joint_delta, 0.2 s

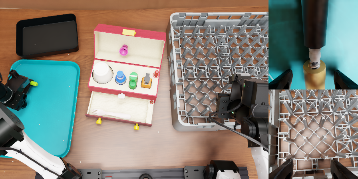R joints -3 53 55 -61 -1 0, 236 -266 215, 55 -3 -83, -6 -100 0, 41. L joints 41 122 84 -53 -1 61, 295 498 19, -2 -1 -100, -35 -94 1, 48. Camera 32 36 907, 33 -1 -94, -2 -100 1

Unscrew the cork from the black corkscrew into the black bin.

R500500500500500500501 L504498495500505499469
